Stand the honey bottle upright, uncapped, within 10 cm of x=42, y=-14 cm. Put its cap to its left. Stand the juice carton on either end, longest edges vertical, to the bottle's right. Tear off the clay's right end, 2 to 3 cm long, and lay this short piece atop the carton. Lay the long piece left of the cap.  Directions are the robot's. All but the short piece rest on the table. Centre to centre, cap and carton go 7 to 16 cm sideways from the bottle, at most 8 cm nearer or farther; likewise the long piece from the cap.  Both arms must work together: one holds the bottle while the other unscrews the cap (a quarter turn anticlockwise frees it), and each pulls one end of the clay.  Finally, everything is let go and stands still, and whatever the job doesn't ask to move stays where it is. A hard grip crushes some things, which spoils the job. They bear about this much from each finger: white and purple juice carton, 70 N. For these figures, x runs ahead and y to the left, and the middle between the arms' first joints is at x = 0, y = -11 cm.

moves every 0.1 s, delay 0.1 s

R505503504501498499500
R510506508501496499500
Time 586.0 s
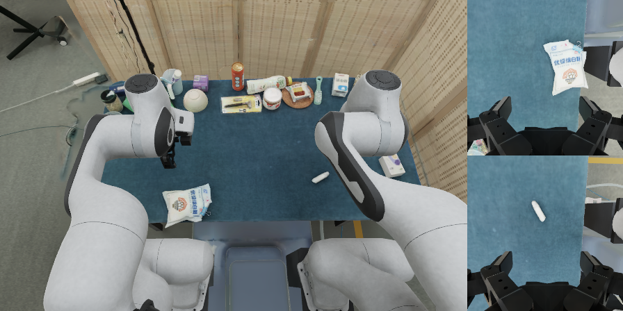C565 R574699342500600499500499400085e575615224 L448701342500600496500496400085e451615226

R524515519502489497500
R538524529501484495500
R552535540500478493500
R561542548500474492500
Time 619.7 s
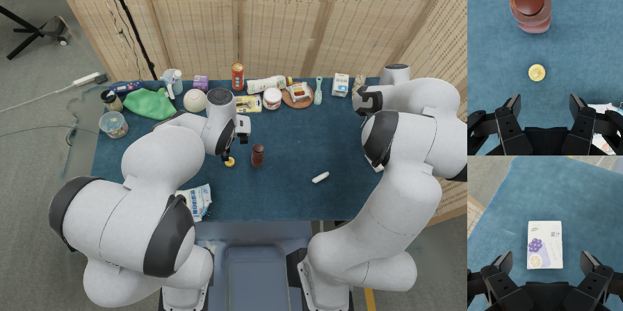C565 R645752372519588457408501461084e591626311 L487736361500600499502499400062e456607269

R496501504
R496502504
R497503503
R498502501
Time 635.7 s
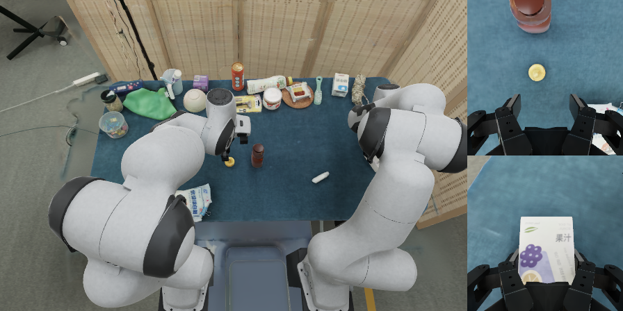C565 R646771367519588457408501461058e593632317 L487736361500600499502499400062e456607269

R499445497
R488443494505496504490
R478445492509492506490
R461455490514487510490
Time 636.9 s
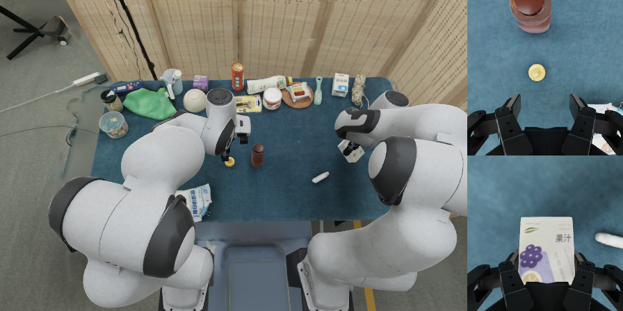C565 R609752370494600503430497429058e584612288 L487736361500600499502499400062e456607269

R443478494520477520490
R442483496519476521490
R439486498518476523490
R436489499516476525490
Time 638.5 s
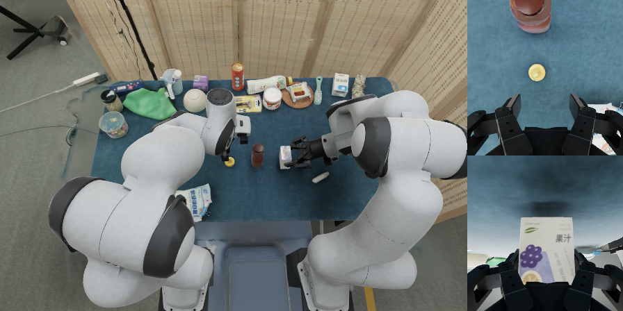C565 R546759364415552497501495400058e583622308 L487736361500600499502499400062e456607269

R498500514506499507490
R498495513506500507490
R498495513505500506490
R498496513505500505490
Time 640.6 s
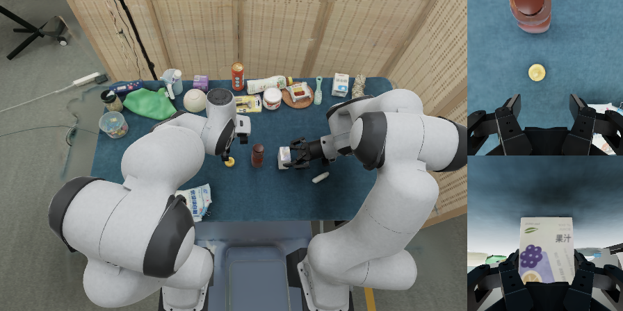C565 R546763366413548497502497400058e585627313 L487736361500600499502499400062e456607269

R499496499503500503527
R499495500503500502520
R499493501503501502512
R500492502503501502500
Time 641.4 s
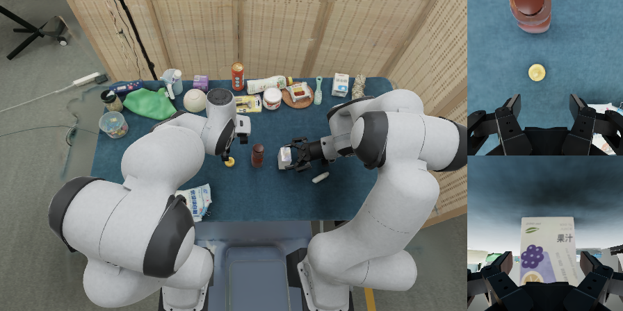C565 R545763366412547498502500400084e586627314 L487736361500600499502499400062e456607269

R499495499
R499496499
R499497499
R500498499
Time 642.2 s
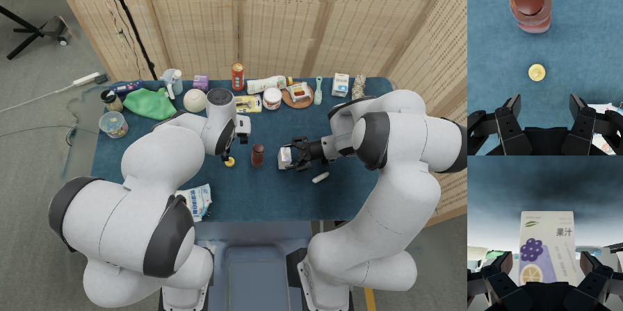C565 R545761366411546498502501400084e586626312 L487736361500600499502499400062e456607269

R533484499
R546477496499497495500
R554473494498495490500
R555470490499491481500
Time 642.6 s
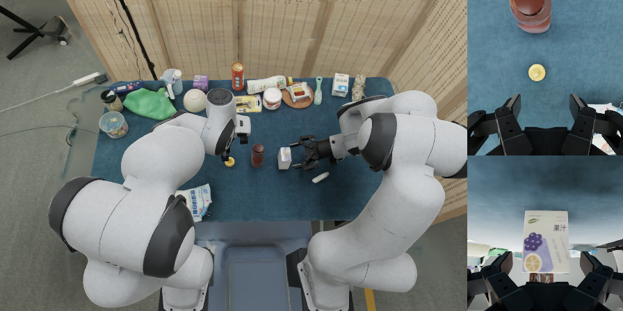C565 R554757365412547498503502400084e588624309 L487736361500600499502499400062e456607269

R553468487500487474500
R550471484502484467465
R549477481504482462465
R547489479508481459469
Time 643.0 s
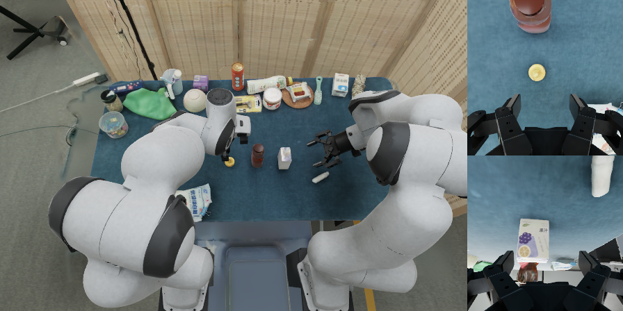C565 R571749361426567487518501402077e587616297 L487736361500600499502499400062e456607269

R547499477510481459477
R544512478512482462487
R542521479513483466495
R533528484511487474500
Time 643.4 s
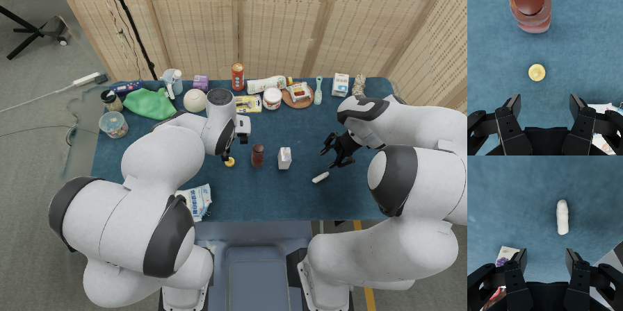C565 R586749355461591484539500408049e582610284 L487736361500600499502499400062e456607269

R525532489509491480500
R515528496506495487500
R508523502504497492500
R505516506502498495500
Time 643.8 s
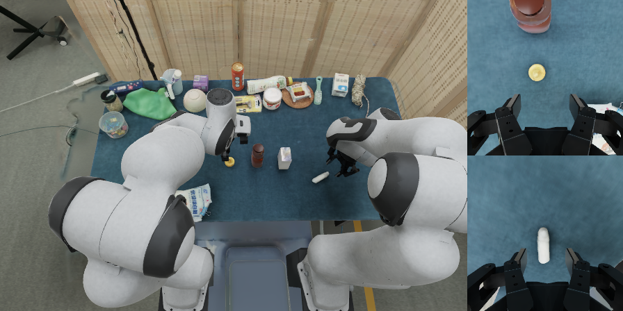C565 R592756350479597489546500411049e581609281 L487736361500600499502499400062e456607269

R504511509501498496500
R504508510501498497500
R504506510501498497500
R504506511501498497500
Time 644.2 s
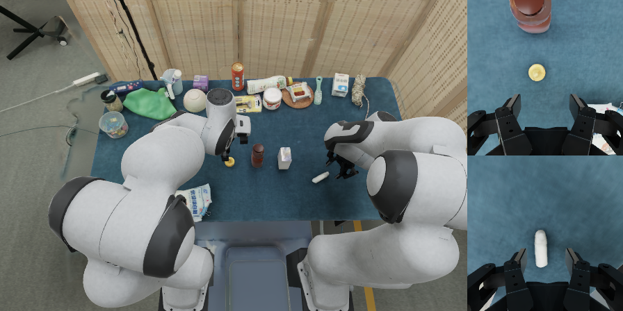C565 R593758349480597490547500412049e581610282 L487736361500600499502499400062e456607269

R504506511501498497500
R503505509
R503504507
R502503505
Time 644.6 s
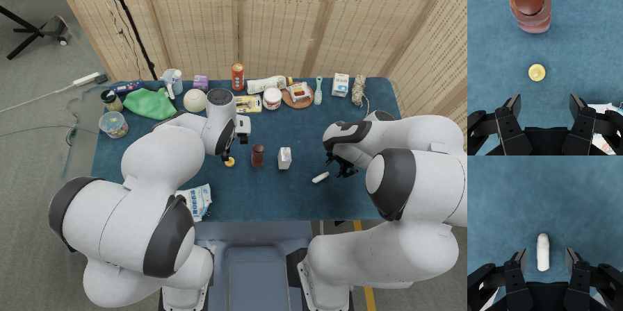C565 R593759351482598490549500413049e581610283 L487736361500600499502499400062e456607269

R502501503
hold
hold
R500498499
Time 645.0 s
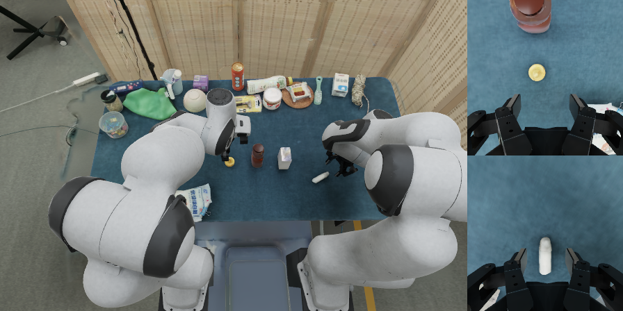C565 R594760352483598490549500413049e581611285 L487736361500600499502499400062e456607269

R500498498
R499499498
R499499499
R499499499
R499499499
R499499499
R499499498
R499499498
R499499498
R499499498
R499499498
R499498499
R500498499
R500498499
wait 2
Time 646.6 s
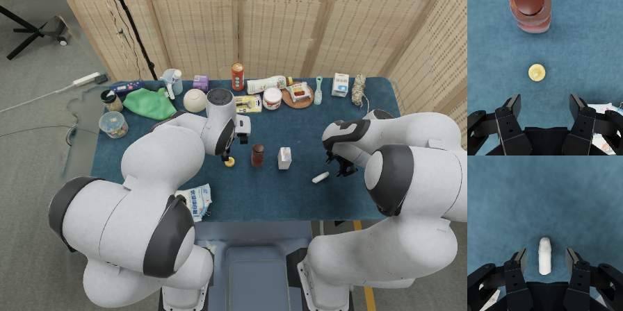C565 R594760352483598490548500412049e581611285 L487736361500600499502499400062e456607269

hold
hold
hold
hold
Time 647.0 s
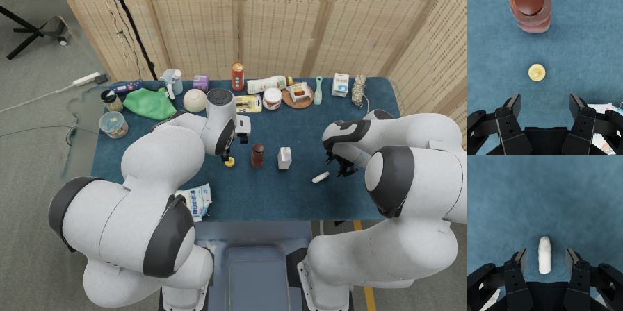C565 R594760352483598490548500412049e581610284 L487736361500600499502499400062e456607269

hold
R499503500
R499507500501500500500
R498515500
R497523501
R496529502
R495534503
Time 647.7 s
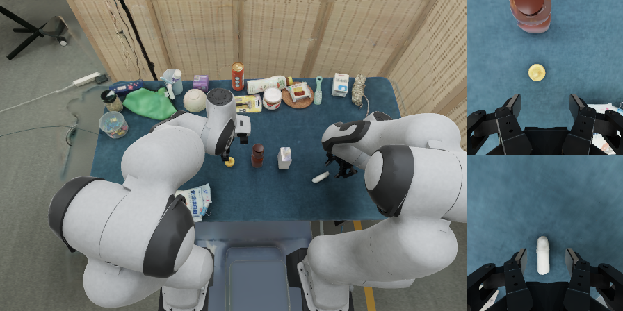C565 R593762350483598491547500412049e581611286 L487736361500600499502499400062e456607269

R496532504
R497528504
R498522505
R499516507
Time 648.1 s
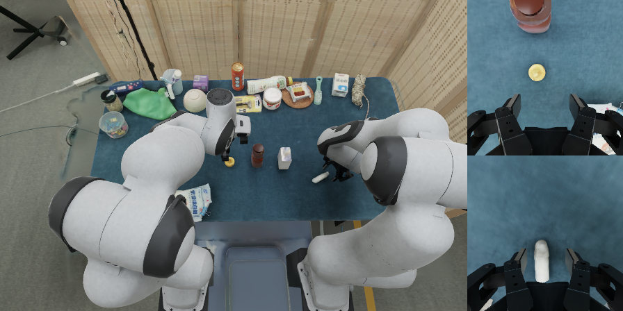C565 R592768349483598490547499412049e581613291 L487736361500600499502499400062e456607269

R500512508
R500510508
R500509508
R500509508
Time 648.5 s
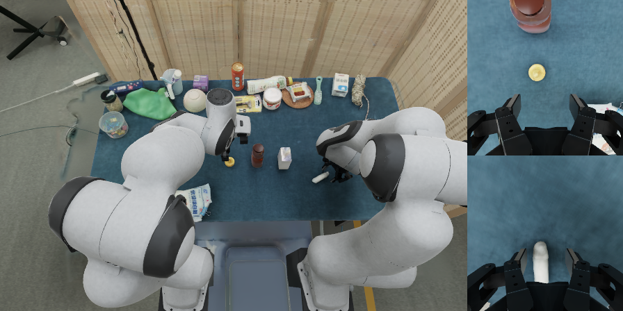C565 R592769349483598490547499412049e581614293 L487736361500600499502499400062e456607269

R500509508502499500460
R500508507501499500460
R501507505500499500460
R501504503500500500463
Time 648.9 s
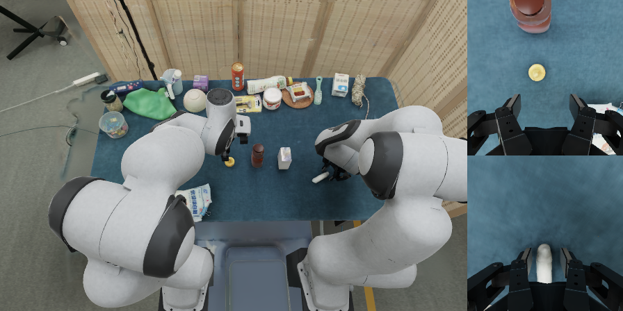C565 R591771350483598491548501412033e581614294 L487736361500600499502499400062e456607269

R502501502500500500472
R501499501500500500481
R501499501500500500484
R501499500500500500485
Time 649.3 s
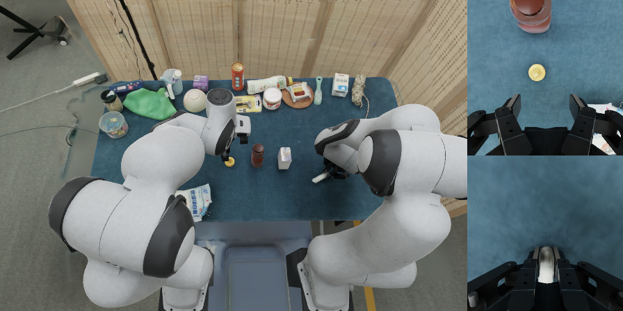C565 R592772351483598491548500412014e582615296 L487736361500600499502499400062e456607269

R501500500500500500487
R501500500500500500487
R501500500500500500487
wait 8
R501495500
R501490500
R500476500
R498461500500501500490
R487446498500504500490
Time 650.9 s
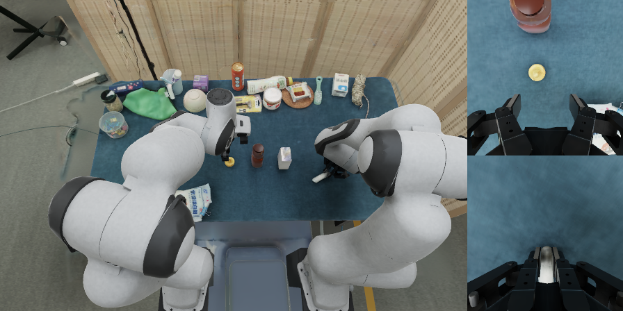C565 R592771352483598491549501413013e581614294 L487736361500600499502499400062e456607269

R475434495500508501490
R455431491500512501490 L505497497500500498488
R438432486499515500490 L510495495500500496488
R424439481499517499490 L525487488500500489492
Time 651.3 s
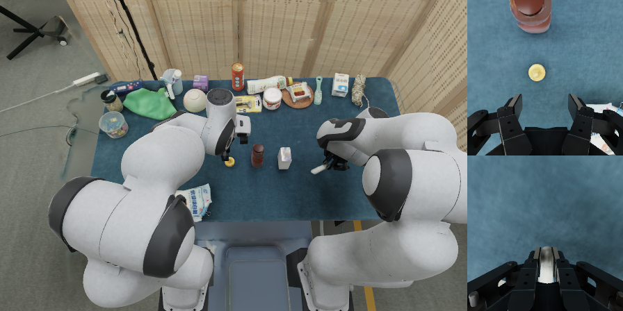C565 R586756355481598493542502409013e579610282 L487736361500600499502499400054e456607269

R418446478499519499490 L537480482500500483500
R416456477499521499490 L549472475501501477500
R415465478499523500490 L554467470502502474500
R422474479499522500490 L552467469503502475500
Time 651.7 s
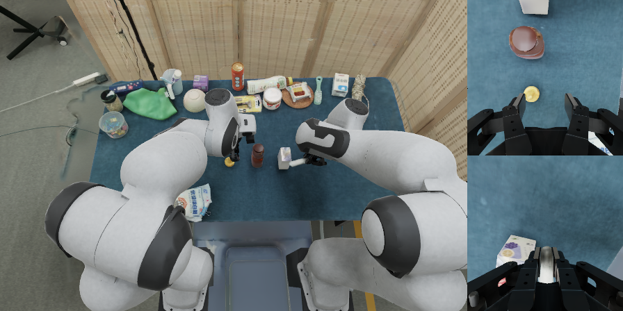C565 R561742354481598497526502403013e574607265 L500732357517599498504498400051e455607265

R429481480499521500490 L548468470503502476500
R448487482499517500490 L535475477502502481500
R465490486499513499490 L524482483502502486500
R484493490500509499490 L511489490502502492500
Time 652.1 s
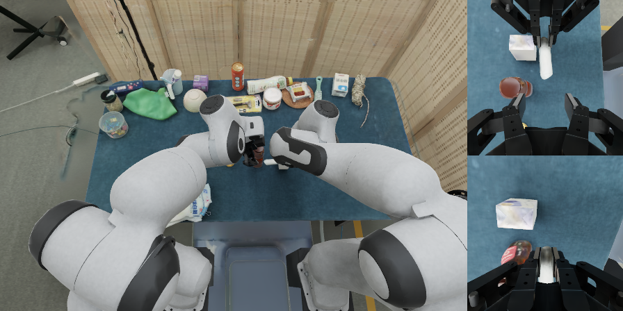C565 R539737351480598499509501400013e571607258 L515724350538592500504498400051e451607257

R495494492500507500490 L505494494502502495500
R500495494501505500490 L501497497502502497500
R500495494501504500490 L501498498502502497500
R501495494501503500490 L501498498502501497500
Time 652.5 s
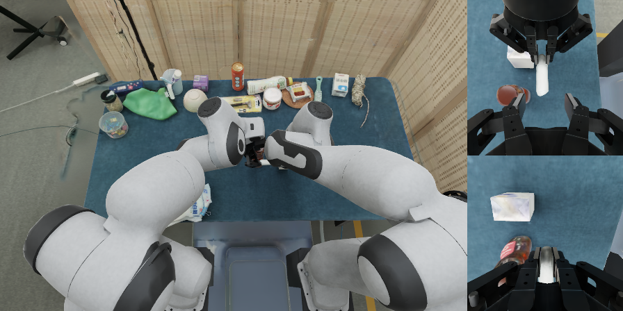C565 R536736350481598499505500400013e570607257 L516722349542591500503498400051e450607255

R501495493501503500490 L501498498502501497500
R501495493 L501498497
R501496493 L500498498
R501498494 L500498499
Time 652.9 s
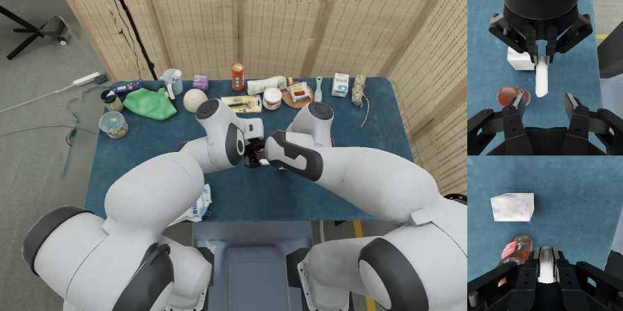C565 R536736350481598500502501400013e571607256 L517722348544590501503499400051e450607254

R501499496
hold
hold
hold
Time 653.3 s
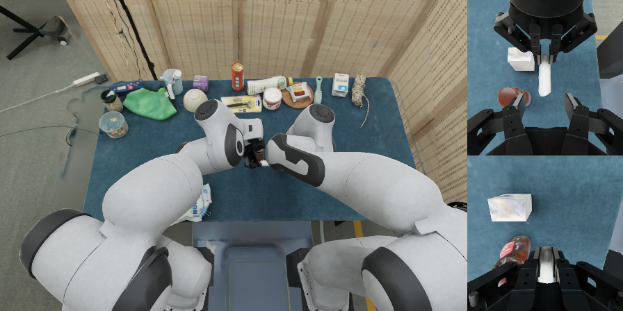C565 R537735348481598501502502400013e571607253 L517721348544590501502500400051e449607253

R499501501
R499501501
R499501501
R499501501
R499501501
R499501501
R499501501
R499501501
R499501501
R499501501
R499501502
R499501502
R499500502
hold
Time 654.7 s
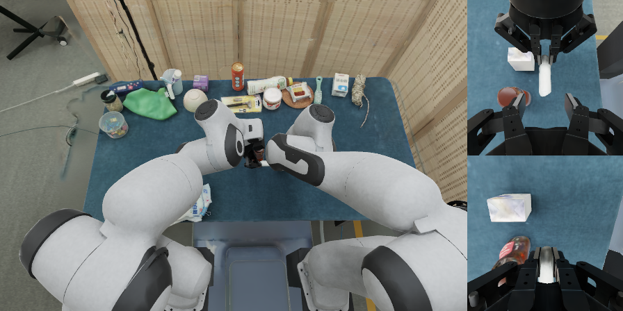C565 R537735348481598501502501400013e571607254 L517721348544590501502500400051e449607253

hold
L502504500
L504507501
L509516501
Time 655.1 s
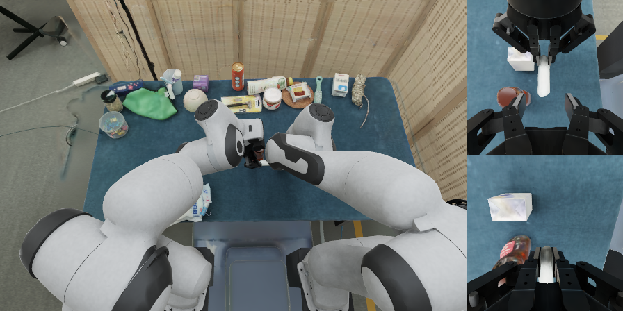C565 R536735349481598501502501400013e571607254 L517722348544590501503500400051e450607254

L513524501500501501500
L516530500
L517533500
L516529501
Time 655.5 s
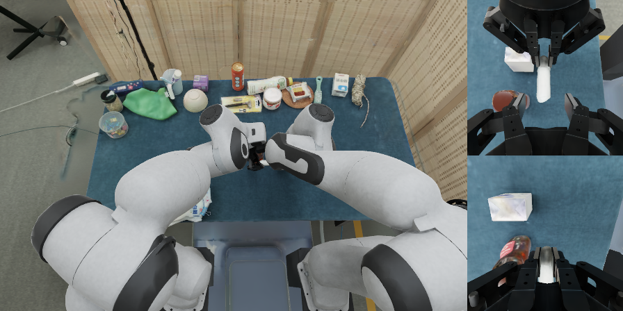C565 R536735349481598501502501400013e571607254 L520728348544590501503500400051e452607259

L514523503
L512515505
L510508505
L509503505
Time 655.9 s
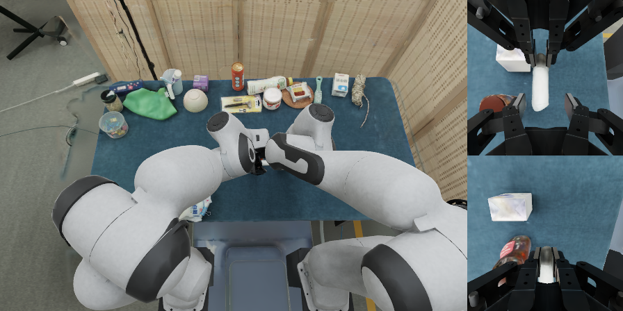C565 R536735349481598501502501400013e571607254 L522735347543590501503499400051e456607266

L507500504
L506498504
L506498503
L506498503500501499460
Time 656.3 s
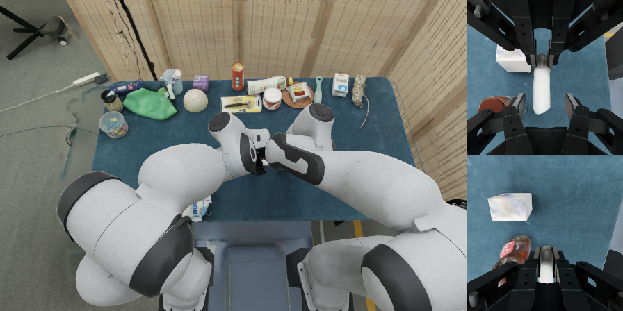C565 R536735349481598501502501400013e571607254 L523736348543590501503499400051e457607267

L505498503500501499460
L504499503500501499460
L503499502500501500463
L501500501500501500473
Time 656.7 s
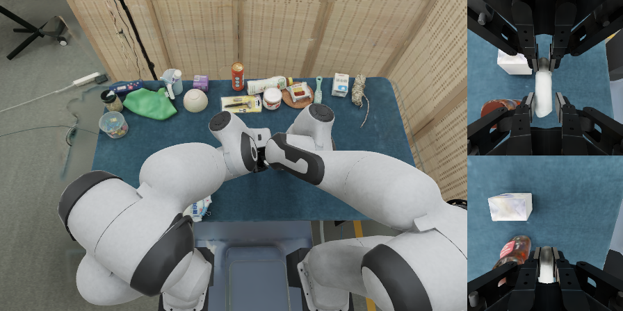C565 R537735349481598501502501400013e571607254 L524736348544590501502500400023e457607267

L501500499500501500481
L500500499500501500481
L500500499499500500481
hold
